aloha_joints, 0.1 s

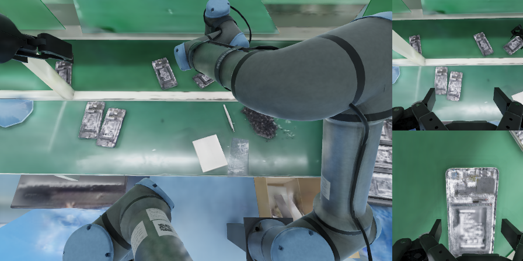R joints -64 -129 -87 -54 90 78, 674 -60 5, 0 0 -100, -80 -60 0, 87. L joints -46 -54 -111 -83 71 40, 375 303 418, 47 2 -88, 1 -100 -2, 88. Camera 76 -4 749, 39 1 -92, 1 -100 -1
[-0.799, -0.937, -1.936, -1.456, 1.246, 0.694, 1.00, -1.124, -2.251, -1.516, -0.945, 1.566, 1.360, 0.99]

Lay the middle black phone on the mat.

[-0.799, -0.937, -1.936, -1.456, 1.246, 0.694, 1.00, -1.126, -2.261, -1.523, -0.929, 1.566, 1.359, 0.99]
